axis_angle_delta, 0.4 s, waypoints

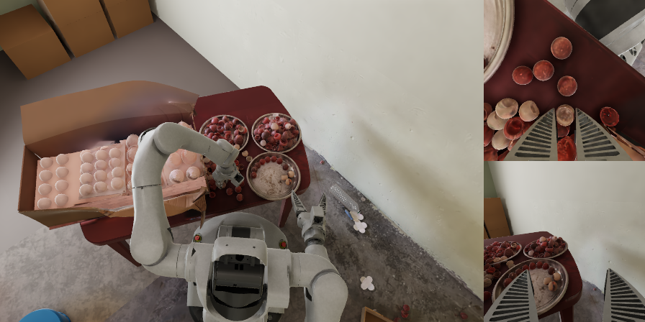R 360 -268 202, 94 -2 -35, -3 -100 0, 119. L 463 104 25, 6 9 -99, -82 58 0, 29. Camera -152 -1 1328, 50 1 -87, 7 -100 2

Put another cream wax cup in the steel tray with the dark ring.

left position: -0.5 -2.0 3.7; rotation: -0.68 0.08 0.73 6.9; gripper: 2.5
